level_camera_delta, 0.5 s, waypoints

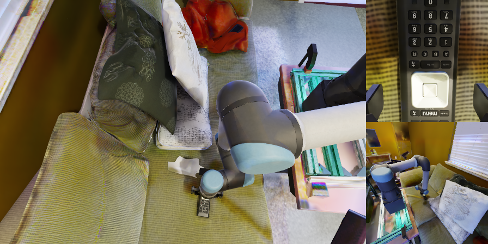R 99 1116 185, 0 100 0, 99 0 -15, 74. Camera 1154, 0 89 45, 100 0 0

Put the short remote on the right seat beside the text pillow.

R500522502500499499500
